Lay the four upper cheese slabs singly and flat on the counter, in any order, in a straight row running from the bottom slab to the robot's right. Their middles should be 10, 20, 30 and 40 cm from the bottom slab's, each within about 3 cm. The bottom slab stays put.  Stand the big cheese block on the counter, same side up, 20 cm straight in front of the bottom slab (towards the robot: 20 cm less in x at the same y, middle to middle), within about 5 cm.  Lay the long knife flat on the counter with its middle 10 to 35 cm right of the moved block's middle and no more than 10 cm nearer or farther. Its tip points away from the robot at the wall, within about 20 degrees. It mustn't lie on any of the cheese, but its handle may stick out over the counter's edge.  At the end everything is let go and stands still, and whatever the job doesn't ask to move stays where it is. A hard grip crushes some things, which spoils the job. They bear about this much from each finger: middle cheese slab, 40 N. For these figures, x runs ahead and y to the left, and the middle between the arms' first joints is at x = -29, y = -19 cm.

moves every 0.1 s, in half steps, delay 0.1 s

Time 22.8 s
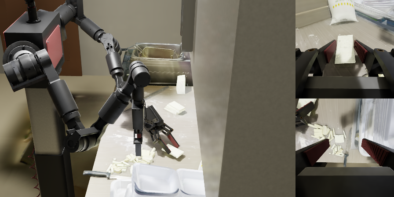C528 R490742587501600502497502400087e443711563 L527770625561559446433501426051e447685745

L498508501
L500506500
L500504500499500498515e500494496
L500502500500500500515e503492498
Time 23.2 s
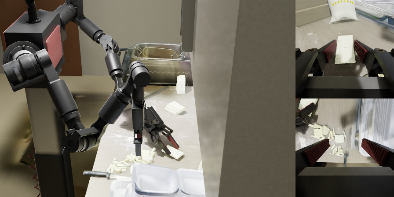C528 R490742587501600502497502400087e443711563 L527771626561558446434500425052e446686745

L500500500502502499513
hold
hold
hold
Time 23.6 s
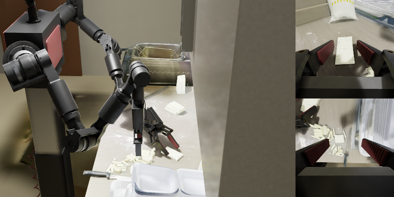C528 R490742587501600502497502400087e443711563 L527771625561558446433501426064e446685744

hold
L500494500
L500488500
L502482499
L500480500
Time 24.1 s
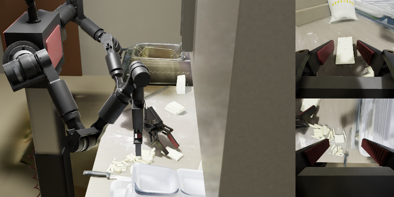C528 R490742587501600502497502400087e443711563 L527770626560559446433501426064e448683745

L500480500
L503478501
L503486501
L502494499
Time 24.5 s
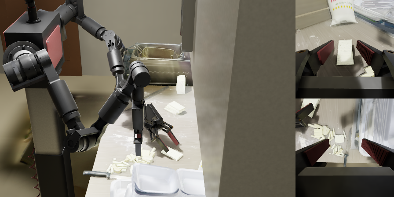C528 R490742587501600502497502400087e443711563 L527766626560559446433501426064e451680746

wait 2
L505500504e505498504
L521500520503504498500e520490514
L542498543509506495500e540476530
L564496569512508493500e556462546
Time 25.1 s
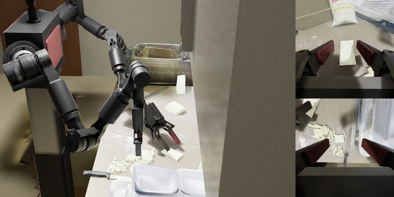C528 R490742587501600502497502400087e443711563 L531766629560559446431503427064e455677750

L578494594515510494500e569448565
L588494623517510497500e576436581
L585492647518508499500e575426596
L576490668517506502500e569420610
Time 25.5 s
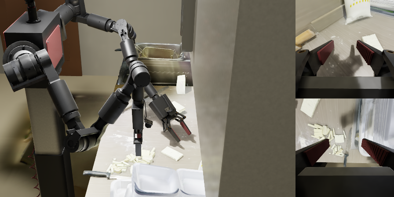C528 R490742587501600502497502400087e443711563 L545766652557564449426513434064e468666765

L561490681516506505500e559416621
L540488689514504508500e546414630
L515486686511504512500e532418634
L491486675506502515500e517424635
